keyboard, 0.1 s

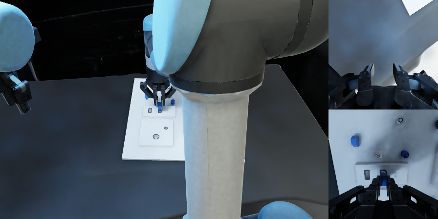R -14 663 654, 2 100 -8, 100 -2 -3, 11. L -317 412 406, -2 100 0, 82 2 -57, 36. Camera 723, 0 73 68, 100 0 0

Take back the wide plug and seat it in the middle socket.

R> f1 x11 L> x1
